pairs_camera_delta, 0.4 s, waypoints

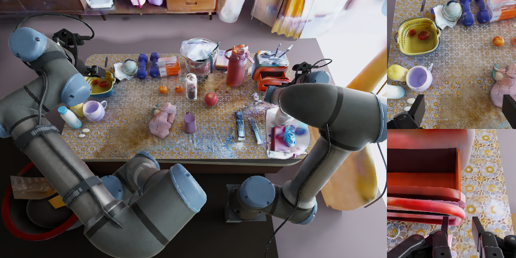R 521 -231 1180, 1 -10 100, 100 0 -1, 30. L -382 -195 797, 0 -1 100, 100 2 0, 88. Camera 1019, 0 -49 -87

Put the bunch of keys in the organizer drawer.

R: position x=+0 y=+1 z=-18 rotation rx=+0.2 ry=+0.3 rz=-0.2 grip=+3 | L: grip=+1
